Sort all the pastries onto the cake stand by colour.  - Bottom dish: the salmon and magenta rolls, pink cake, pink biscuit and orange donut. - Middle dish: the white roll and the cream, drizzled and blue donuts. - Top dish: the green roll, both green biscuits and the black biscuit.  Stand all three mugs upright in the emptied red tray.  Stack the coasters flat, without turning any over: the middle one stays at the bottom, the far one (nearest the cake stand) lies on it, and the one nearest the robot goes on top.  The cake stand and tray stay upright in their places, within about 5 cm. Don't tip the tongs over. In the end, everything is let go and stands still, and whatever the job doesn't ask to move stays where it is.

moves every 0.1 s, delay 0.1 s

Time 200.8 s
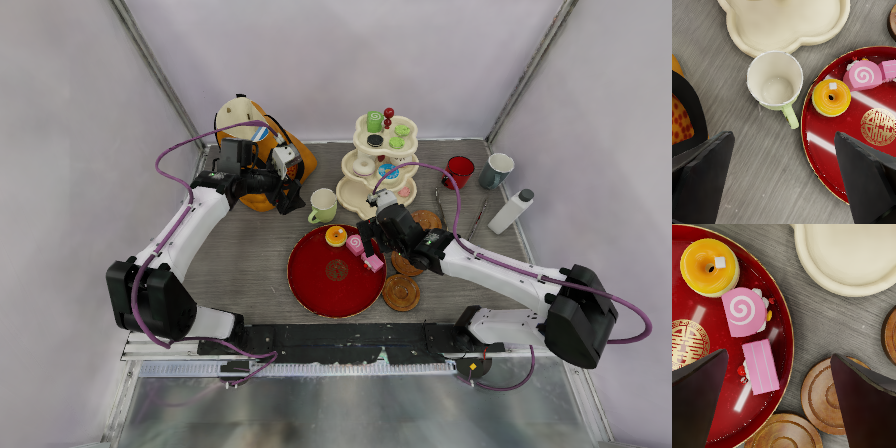C560 R522684346470566568591498542082 L469659367572554544552500415082

R453495521506501506500 L461507478497480502500
R453497520506500506500 L461508476496479502500
R453498520505500505500 L461509475495480503500
R453499518505500505500 L460512473493480503500
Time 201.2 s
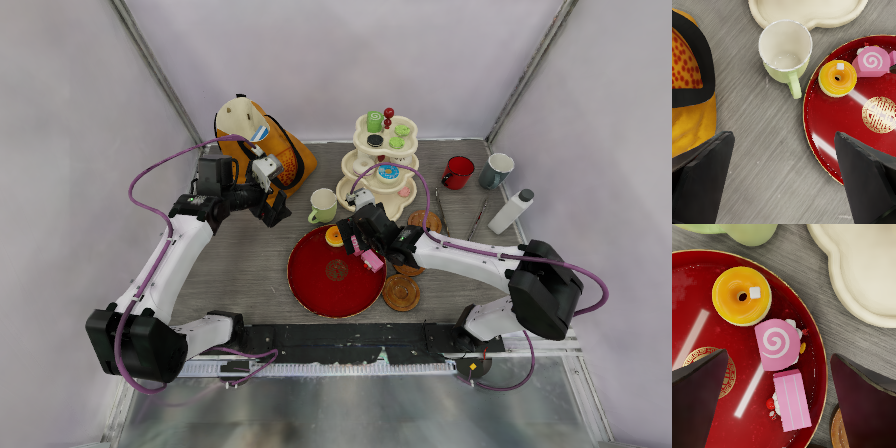C560 R509687350467565569589498545082 L459657358563553556565502424082

R453500518505500505500 L460514472492480503500
R466496514505501505500 L460516470491480502500
R480492511504501504500 L461517468490480502500
R491488508504502504500 L471516478491485501500
